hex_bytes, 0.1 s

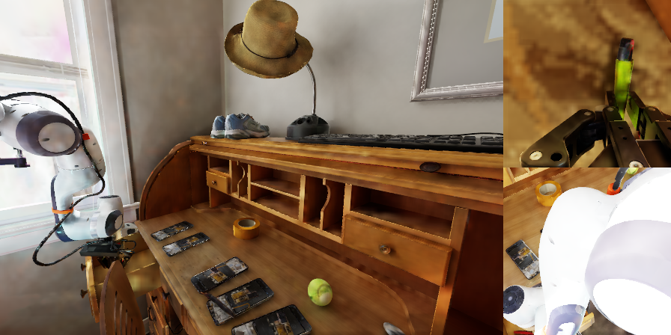R -576 606 771, -3 100 0, -100 -3 -3, 14. Camera 638, 0 19 98, 100 0 0

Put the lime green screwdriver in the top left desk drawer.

800800800800800800FEE
